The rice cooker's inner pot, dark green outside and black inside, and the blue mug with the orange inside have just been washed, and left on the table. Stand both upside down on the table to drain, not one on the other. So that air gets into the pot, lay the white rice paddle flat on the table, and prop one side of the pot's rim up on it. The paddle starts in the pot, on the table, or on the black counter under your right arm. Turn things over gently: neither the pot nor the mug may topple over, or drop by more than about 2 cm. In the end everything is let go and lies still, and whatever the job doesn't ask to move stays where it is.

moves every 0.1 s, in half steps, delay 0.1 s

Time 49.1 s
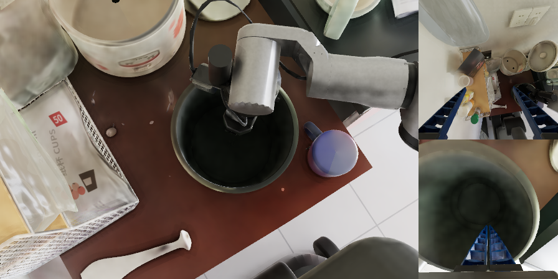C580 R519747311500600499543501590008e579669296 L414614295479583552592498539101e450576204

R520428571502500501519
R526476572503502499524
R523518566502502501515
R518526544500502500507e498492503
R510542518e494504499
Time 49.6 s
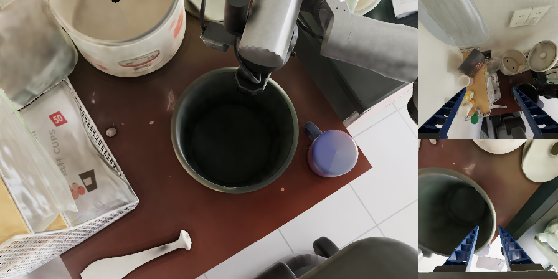C580 R524738327500600500543500590044e581662300 L414614295479583552592498539101e450576204

R501560505
R502562497
R502556497
R501552498
R502548497
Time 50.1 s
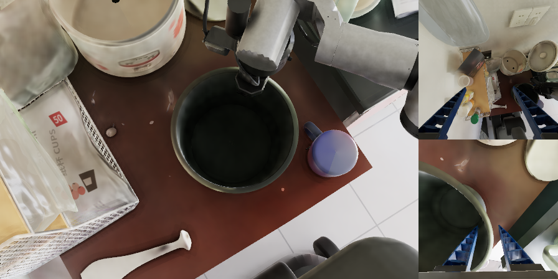C580 R524751329500600500543500590044e579666298 L414614295479583552592498539101e450576204

R504538498
R502522497
R501508498500502500460
R500502500500500500460
R502502501500500500471
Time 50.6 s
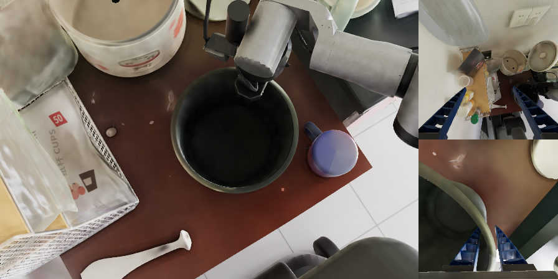C580 R524757328500600500544500590022e577668297 L414614295479583552592498539101e450576204

R502502501500500500487
R502502501500500500488
R502502501500500500488
hold
R503478499
R501454498
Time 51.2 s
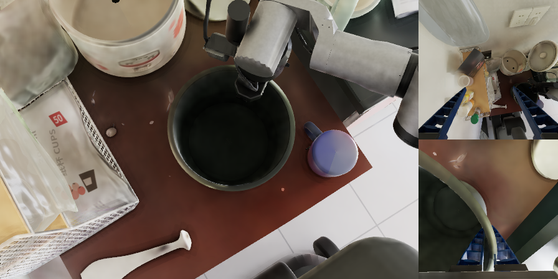C580 R525757328500600500544500590013e577668297 L414614295479583552592498539101e450576204

R495462501
R491482504
R496494500
R496494500
R496494500
R496494500
R496496500
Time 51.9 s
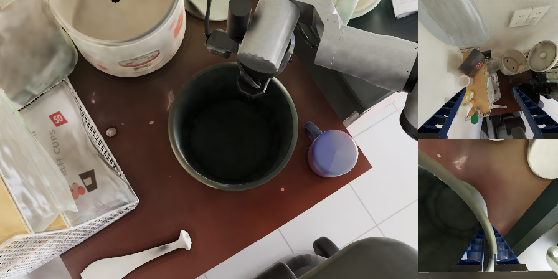C580 R525752328500600500544500590013e578666298 L414614295479583552592498539101e450576204

R497498501
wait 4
R481484505510490495490
R460468511522480490490
R444458508526472492490
R449456504526472492490
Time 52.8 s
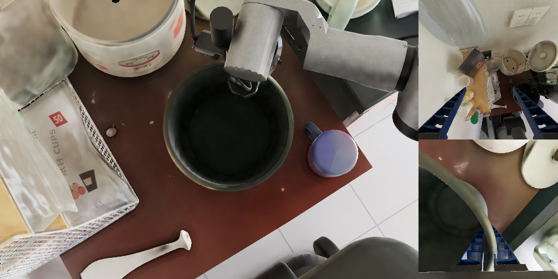C580 R520747330504599510535489593013e575665299 L414614295479583552592498539101e450576204

R452458501526474492490
R449460499525474494490
R450462498526474495490
R451464496528472496490
R452468490527472498490
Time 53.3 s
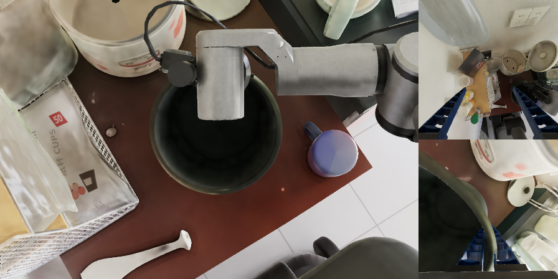C580 R508737331504593535512464593013e567662300 L414614295479583552592498539101e450576204

R455470489526474500490
R456472487528474501490
R459472487528474501490
R462474482527474502490
R462474482526474504490e489488503
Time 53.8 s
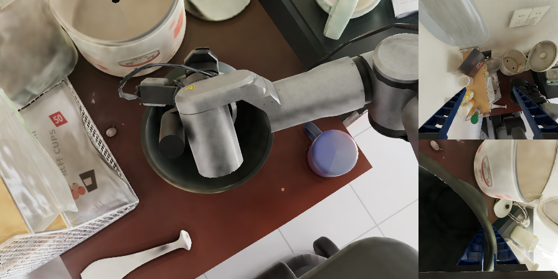C580 R497729329493582558491442581013e563661299 L414614295479583552592498539101e450576204

R466478479526472504490e492488505
R467476482527472505490
R472480481526474507490
R473482479525474508490
R477488476524474510490
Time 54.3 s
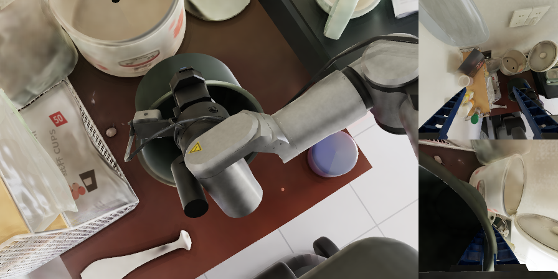C580 R488722324474564572478424561013e562661299 L414614295479583552592498539101e450576204

R481492477524474510490
R489498477523474512490
R489498477523474512490
R493504477522474511490
R492506479519474514490
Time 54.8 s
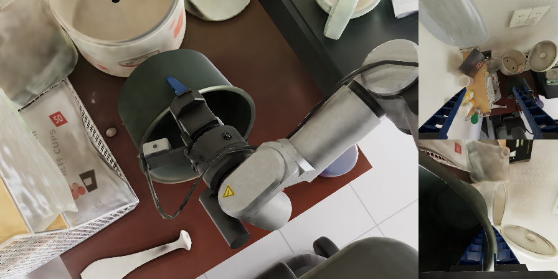C580 R482719319449543575476410536013e566663299 L414614295479583552592498539101e450576204

R497510482521476515490
R502514485521476515490
R504520486518476516490e546536482
R505522489518476516490e551540477
R511520493517478518490
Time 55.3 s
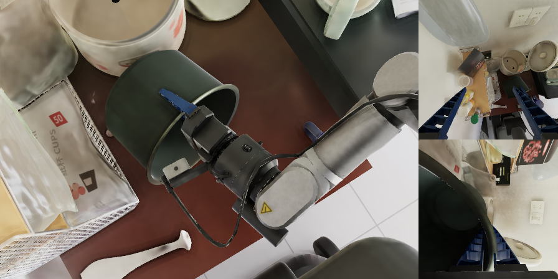C580 R479719314427519566487402513013e573668297 L414614295479583552592498539101e450576204

R510510495517478518490
R507514497511486509490
R505520499e527526479
R500518496e526530476
R508520502
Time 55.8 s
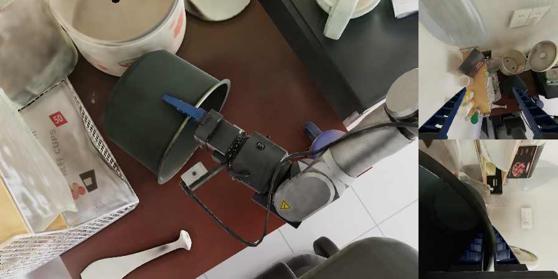C580 R480723313418505556496400503013e579674293 L414614295479583552592498539101e450576204

R503512502500502500534
R498502496500500500534
R499500497500500500525
R502502497500500500505
R502502497
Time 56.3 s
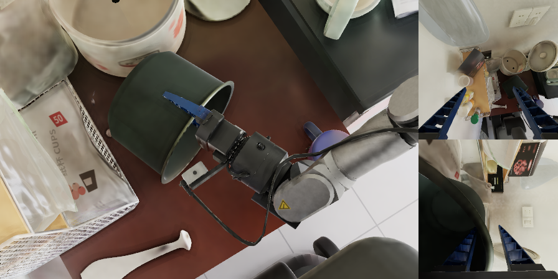C580 R481724313418505557496400503046e580676291 L414614295479583552592498539101e450576204

R500504496
R500504496
R524500480498500496500
R549498462495500492500
R558502451492500490500e564496492
R538502469494500494500e549502488
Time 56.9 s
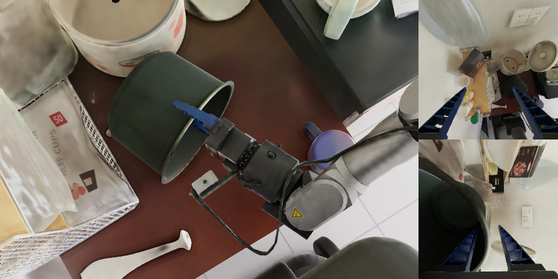C580 R486724308418509557492400504046e585675291 L414614295479583552592498539101e450576204

R536504468489500495500
R543502456486498492500
R552504445485496491500
R533502466491498495500e541498487
R517510464482496496500e536498487
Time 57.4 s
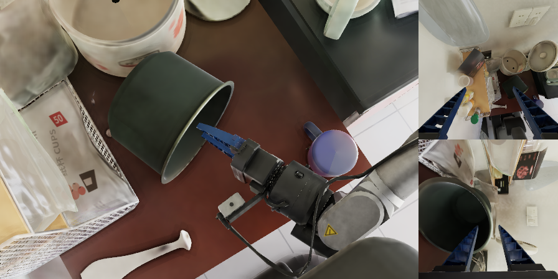C580 R497724298418519555486402513046e596673290 L414614295479583552592498539101e450576204

R517518449466494494500
R514520443462492493500
R508518444464492494500
R505518447465494493500
R502518447463496491500e515492498
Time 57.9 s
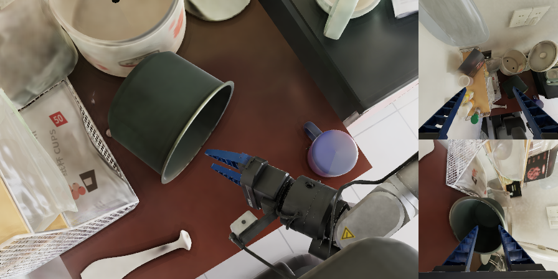C580 R500729285418538542479411540046e602670289 L414614295479583552592498539101e450576204

R497520447463496491500e508498498
R495524450463498491500
R485528451464498490500
R476528450466498491500
R466532451466498491500
